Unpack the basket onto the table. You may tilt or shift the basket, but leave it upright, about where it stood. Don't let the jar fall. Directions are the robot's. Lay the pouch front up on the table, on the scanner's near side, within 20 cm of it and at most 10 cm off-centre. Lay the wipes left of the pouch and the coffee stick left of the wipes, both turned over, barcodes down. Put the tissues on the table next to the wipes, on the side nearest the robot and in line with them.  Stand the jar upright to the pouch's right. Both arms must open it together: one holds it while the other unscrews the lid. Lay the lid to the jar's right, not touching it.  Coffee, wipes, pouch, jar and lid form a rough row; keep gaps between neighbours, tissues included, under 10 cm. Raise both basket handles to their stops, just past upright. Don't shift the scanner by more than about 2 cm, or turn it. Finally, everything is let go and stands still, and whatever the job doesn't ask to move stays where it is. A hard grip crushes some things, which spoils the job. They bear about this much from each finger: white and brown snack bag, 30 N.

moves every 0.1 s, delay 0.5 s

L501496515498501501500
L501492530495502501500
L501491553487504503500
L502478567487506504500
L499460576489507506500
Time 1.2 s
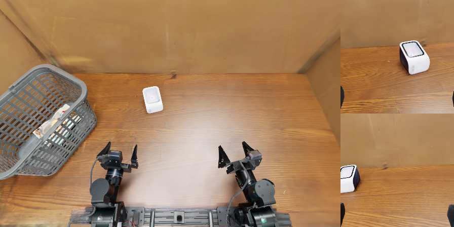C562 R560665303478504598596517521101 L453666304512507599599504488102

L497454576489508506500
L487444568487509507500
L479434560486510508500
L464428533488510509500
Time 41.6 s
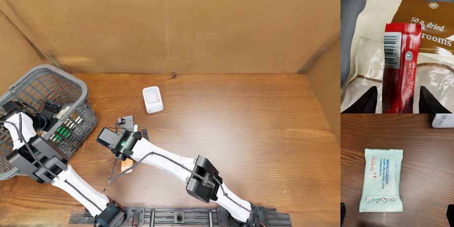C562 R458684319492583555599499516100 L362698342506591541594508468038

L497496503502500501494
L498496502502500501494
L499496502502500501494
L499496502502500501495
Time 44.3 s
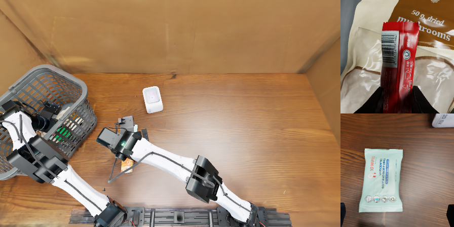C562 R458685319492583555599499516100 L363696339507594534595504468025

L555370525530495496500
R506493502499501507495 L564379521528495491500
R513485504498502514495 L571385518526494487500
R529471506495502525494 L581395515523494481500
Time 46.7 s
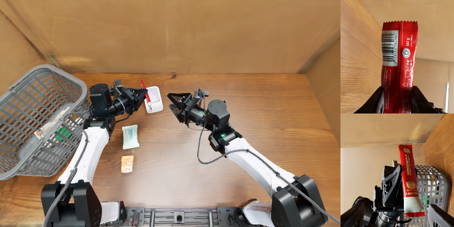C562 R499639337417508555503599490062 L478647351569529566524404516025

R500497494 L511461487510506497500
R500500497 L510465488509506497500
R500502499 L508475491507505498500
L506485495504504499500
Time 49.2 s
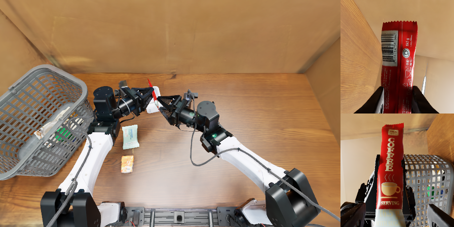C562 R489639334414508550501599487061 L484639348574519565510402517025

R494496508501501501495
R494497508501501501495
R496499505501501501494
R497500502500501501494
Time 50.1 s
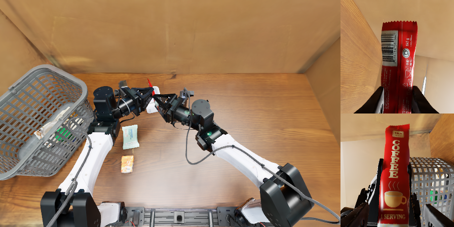C562 R486638337415506552500599489053 L484639348574519565510402517025

R501501500499500500494
R501501500499500500494
R501501500499500500494
R500501500500500500494
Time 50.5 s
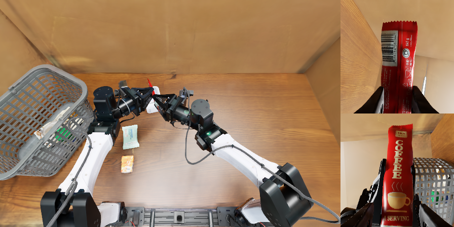C562 R485638337415505552500599490045 L484639348574519565510402517025

R500501500500500500494
R500501500500500500494
R500501500500500500494
R500501500500500500494
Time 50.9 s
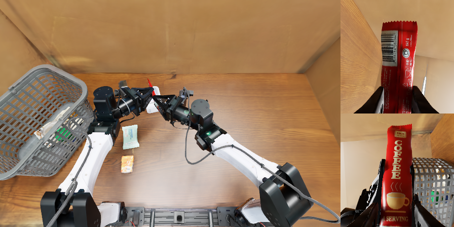C562 R485638337415505552500599490036 L484639348574519565510402517025

R501501500500500500495
R501501500500500500507
hold
hold
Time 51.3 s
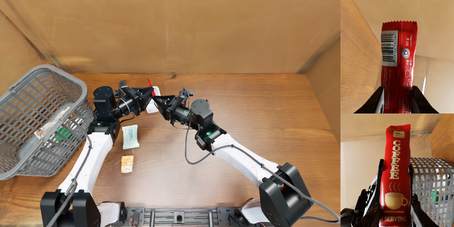C562 R485638337415506552500599489029 L484638348574519565510402517025

hold
hold
hold
hold
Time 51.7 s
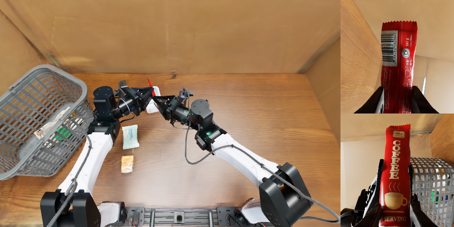C562 R485638337415506552500599489028 L484638348574519565510402517025

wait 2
L500501500500500500535
L500501500500500500535
R500502499 L500501500500500500518
R500502499
R500502500
hold
L491501497
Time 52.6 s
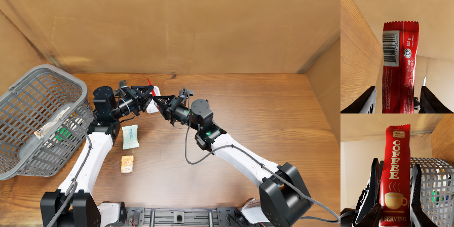C562 R485638337415505552500599490028 L484638348574519565510402517050

L482501494
L459496488501501503529
L438493484501501506529
R491510497502499493500 L427480489507502514514
R482519493505498487500 L428463495515505522500
R468530488512496477500 L428457501521507530500
R458533487519494471500 L425467507522508535500
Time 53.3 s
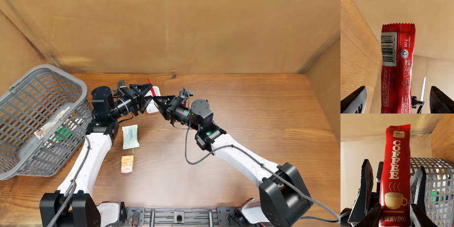C562 R485638337415505552500599490028 L481638347573519565510402518066

R453530488524493468500 L420480510522509538500
R453528491527492467500 L417486511522510540500
R454527492529493466500 L414495510521511542500
R454529494529493466500 L413503510520511544500
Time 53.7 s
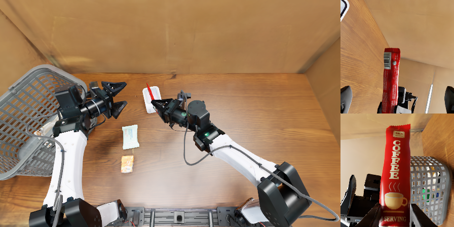C562 R482645335414515550509599487028 L456633343567531567521405523087

R454529495529493466500 L413520507516512544500
R455529496528493465500 L414534504512512543500
R455529497527493465500 L420550499507515541500
R454528497527493466500 L425560494503516539500
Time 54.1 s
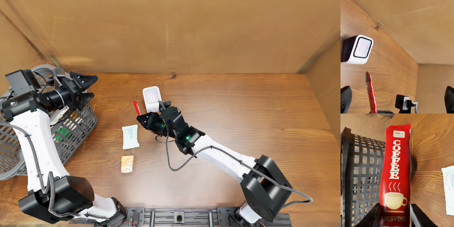C562 R467662327419539543544590501028 L430625345558543569551415511087

R454529498527492467500 L435570487500520537500
R454531498527492466500 L444576481496523534500
R459531499525493469500 L458580471491528530500
R463530500523494473500 L468585465487531527500
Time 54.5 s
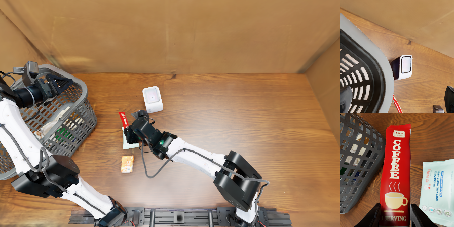C562 R452678321433561544573564524028 L404628346545554571581441494087

R477526504518497483500 L481581461484532522500
R488522508513499492500 L490575458482531517500
R496515509509500496500 L496560463484526512500
R497508509507501499500 L499548467486521508500
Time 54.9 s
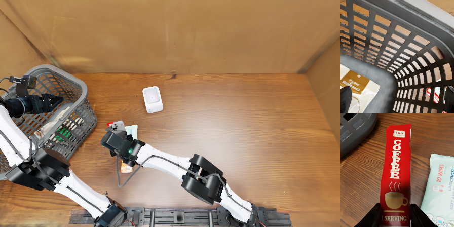C562 R436694317454574550587525542028 L385647343535568564594473478087

R498505507505501500500 L499532477490513504500
R499505505504501500500 L498519485494507502500
R502506504503500498500 L498512491497503500500
R503507503502500497500 L499510493497501498500
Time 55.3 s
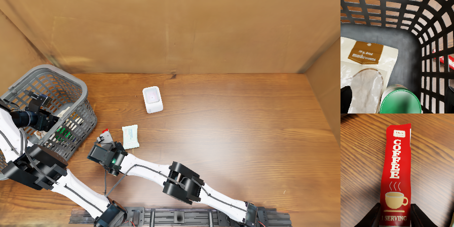C562 R429708314466575557587502550028 L380667333533584544587490452087

R503506503502500497500 L499508494498500498500
R502505503502500497500 L499508495498499498500
R502505502502500498500 L499507496498499497500
R502505502 L499506497498499498500
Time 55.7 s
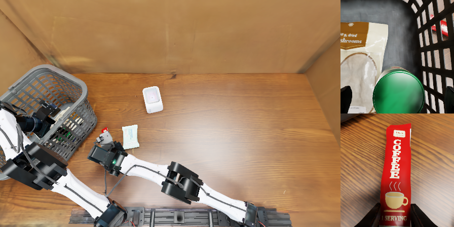C562 R427709316465572559587502549028 L380675327533589532581492441087

R502503502 L499505498
R502502502 L500505500
R501503501 L500504500
R501502500 L500503500
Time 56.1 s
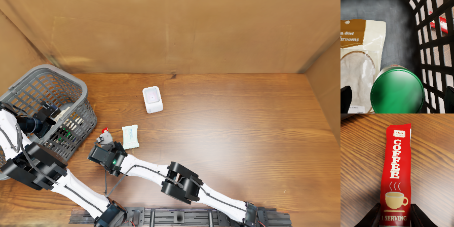C562 R427710316465572559587501550028 L380676326533589530580491440087

hold
hold
hold
hold
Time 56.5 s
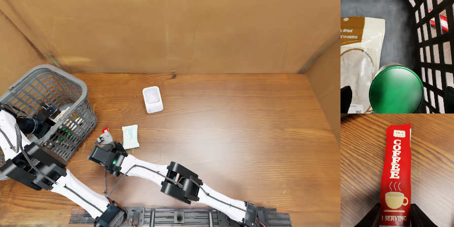C562 R428710316466572561587500550028 L380677326533589530580490441087

hold
hold
hold
hold
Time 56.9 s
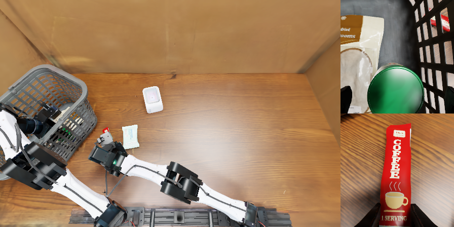C562 R428711316466572561587499549028 L380678325534589529580489441087

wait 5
R500499500499500500521 L500503499502500499500
R500499500499500500521 L500505498503501498500
R499498500500500500511 L501511496504502496500
R497497500 L502515496506503495500
R498489500 L504519498506503496500
R497481501 L505521500505502497500
